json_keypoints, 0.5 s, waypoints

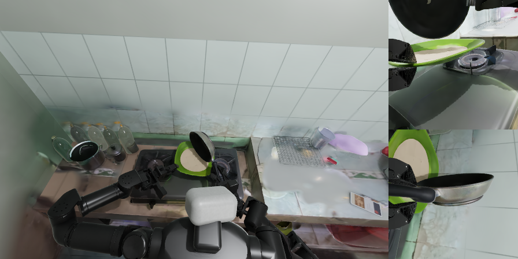R 426 -60 372, 91 38 -17, 39 -92 3, 26. L 445 167 306, 61 -63 -48, -21 45 -87, 4. Camera -89 49 1310, 64 3 -76, 7 -100 3
{"right": {"points": [317.0, -106.1, 391.7, 416.8, -38.9, 371.0, 434.9, -81.0, 372.1]}, "left": {"points": [372.0, 242.8, 363.0, 442.5, 171.9, 295.6, 447.6, 161.3, 316.2]}}

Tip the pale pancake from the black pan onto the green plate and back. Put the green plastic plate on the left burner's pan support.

{"right": {"points": [321.8, -129.6, 396.0, 425.3, -72.9, 372.0, 433.0, -91.2, 369.9]}, "left": {"points": [364.0, 274.0, 369.0, 429.6, 197.6, 302.9, 433.2, 188.4, 320.3]}}
